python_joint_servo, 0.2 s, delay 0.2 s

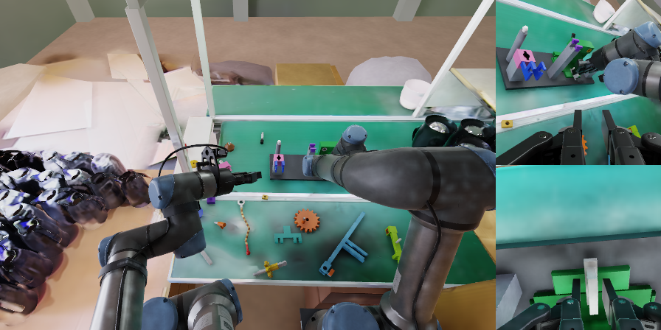R joints -88 -118 -109 -28 89 186, 641 -354 35, 27 -1 -96, 9 100 2, 22. L joints -70 -57 -146 -38 32 14, 390 -5 306, 53 -71 -45, -42 -69 59, 20. Camera -85 -1 914, 65 2 -76, 3 -100 -1
right.servo_j([-1.542, -2.054, -1.897, -0.493, 1.553, 3.242])
right.gripper.move(0.022)
left.servo_j([-1.222, -0.999, -2.540, -0.657, 0.552, 0.249])
left.gripper.move(0.020)

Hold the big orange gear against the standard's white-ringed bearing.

right.servo_j([-1.542, -1.968, -1.892, -0.580, 1.554, 3.242])
